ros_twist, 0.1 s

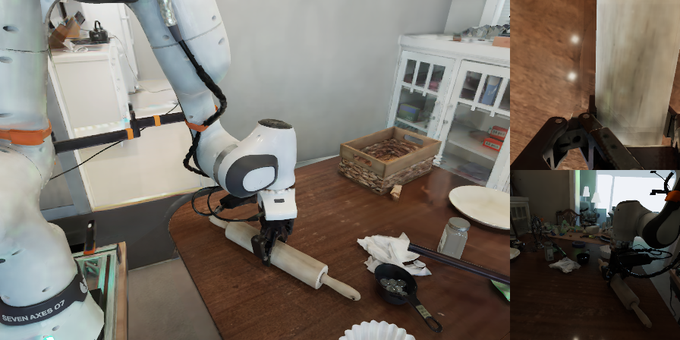R 451 56 14, 0 0 -100, 85 53 0, 58. Camera 223 -483 573, 28 83 -48, 95 -32 -1

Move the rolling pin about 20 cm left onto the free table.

twist: {linear: {x: -0.011, y: 0.002, z: 0.054}, angular: {x: 0.00, y: 0.00, z: 0.00}}
gripper: {position: 0.017}
